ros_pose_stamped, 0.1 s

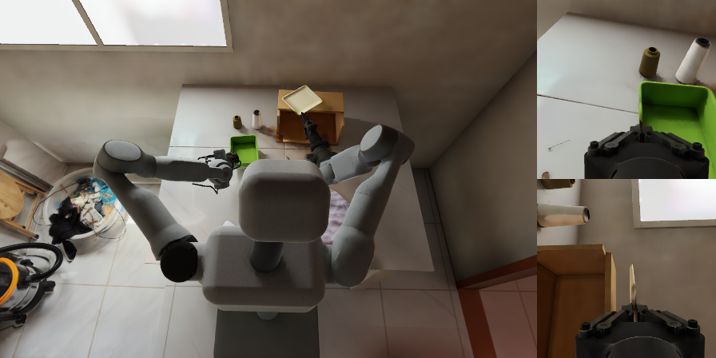R 688 -143 199, 94 34 -1, 1 0 100, 6. L 567 169 69, 75 0 -66, 11 -98 13, 2. Camera -189 -18 1244, 47 1 -88, 2 -100 0
right_pose: {position: {x: 0.6885, y: -0.1427, z: 0.1985}, orientation: {x: 0.409, y: 0.579, z: 0.578, w: 0.404}}
right_gripper: {position: 0.0059}
left_pose: {position: {x: 0.5672, y: 0.1694, z: 0.0688}, orientation: {x: 0.906, y: 0.079, z: 0.413, w: 0.038}}
left_gripper: {position: 0.0025}

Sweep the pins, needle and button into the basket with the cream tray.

right_pose: {position: {x: 0.6885, y: -0.1428, z: 0.1988}, orientation: {x: 0.409, y: 0.579, z: 0.578, w: 0.404}}
right_gripper: {position: 0.0000}
left_pose: {position: {x: 0.5927, y: 0.2242, z: 0.0694}, orientation: {x: 0.897, y: 0.072, z: 0.435, w: 0.025}}
left_gripper: {position: 0.0000}
